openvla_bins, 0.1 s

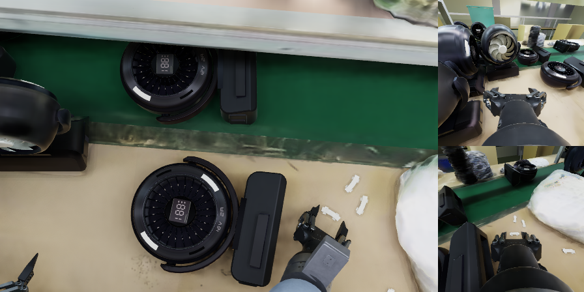R 211 134 948, 36 -35 87, 83 55 -12, 52. L -364 170 870, 26 -61 74, 95 31 -8, 103. Camera 993, 0 -21 -98

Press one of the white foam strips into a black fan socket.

129 128 131 128 128 128 127 128 128 128 128 128 128 255
